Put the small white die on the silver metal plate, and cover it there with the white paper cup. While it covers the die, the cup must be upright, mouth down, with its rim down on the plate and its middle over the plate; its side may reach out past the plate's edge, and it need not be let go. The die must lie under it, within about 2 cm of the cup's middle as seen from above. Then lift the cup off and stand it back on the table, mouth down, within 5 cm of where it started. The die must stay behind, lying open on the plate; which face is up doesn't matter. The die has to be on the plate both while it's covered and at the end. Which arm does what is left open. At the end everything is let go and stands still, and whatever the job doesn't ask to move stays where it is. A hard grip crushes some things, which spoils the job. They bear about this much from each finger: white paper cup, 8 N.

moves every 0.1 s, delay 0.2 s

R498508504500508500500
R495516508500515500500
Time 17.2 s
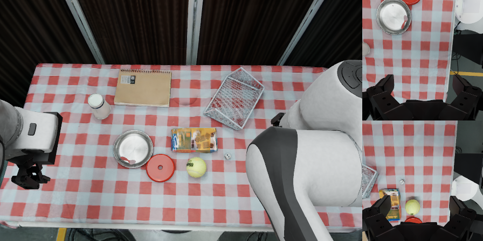C566 R555651293499600499498499400085e555566175 L427650290500600501501501400085e430567171

R492528514500517500489
R491532517500516499489
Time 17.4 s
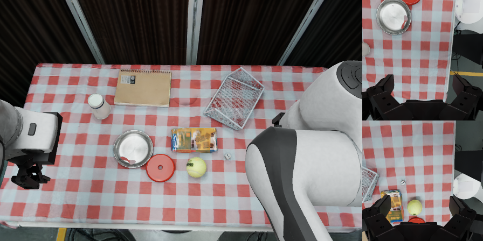C566 R554655295499600500484499401084e554565178 L427650290500600501501501400085e430567171

R494521512500510499491
R494520511500509500491
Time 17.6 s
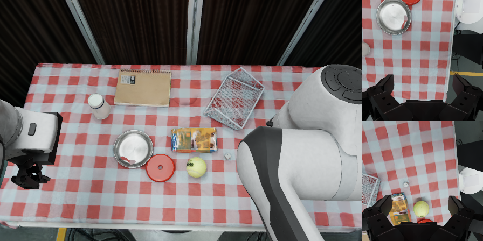C566 R552662298499600500474499404074e553563183 L427650290500600501501501400085e430567171

R493523513500512501491
R492530515500511500491
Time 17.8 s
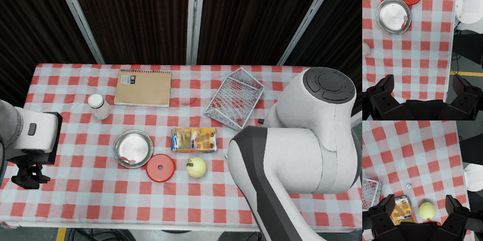C566 R551664299499600500469500405074e552562186 L427650290500600501501501400085e430567171

R491532516500511500489
R491528515500513500490
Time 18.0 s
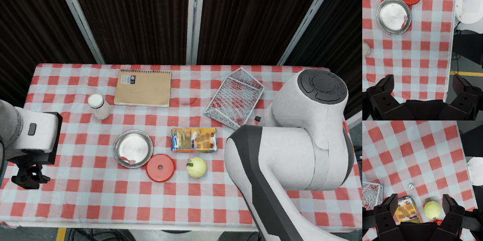C566 R549671302499600499461499408065e552561192 L427650290500600501501501400085e430567171

R492527514500512500493
R492530515500511499491
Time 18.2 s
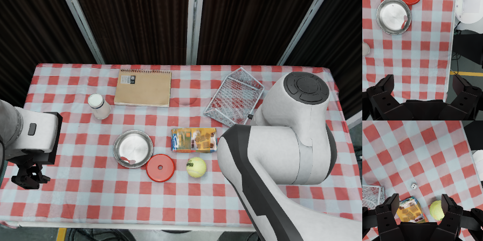C566 R547678306499600500450499413054e551559201 L427650290500600501501501400085e430567171

R493530514500512500491
R494530512500511500493
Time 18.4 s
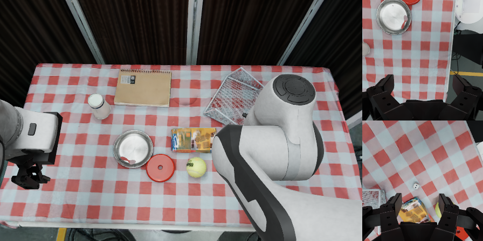C566 R546684308499600500443499418049e551559208 L427650290500600501501501400085e430567171

R496531511500512499495
R496532509500513499495
